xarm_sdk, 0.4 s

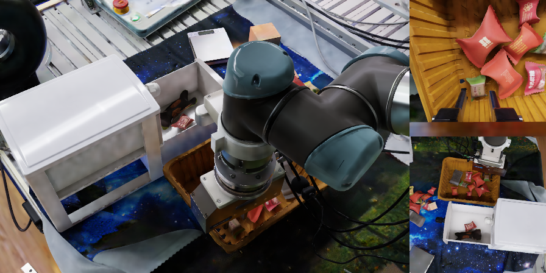R 344 143 37, 0 0 -100, -22 -98 0, 31. Camera 123 411 724, 46 -40 -79, -65 -76 1
arm.set_servo_cartesian([343.6, 142.8, 37.4, 179.9, 0.0, -12.5])
arm.set_gripper_position(246)

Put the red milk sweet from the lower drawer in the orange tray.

arm.set_servo_cartesian([389.7, 126.3, 143.7, 179.0, 1.0, -33.5])
arm.set_gripper_position(317)
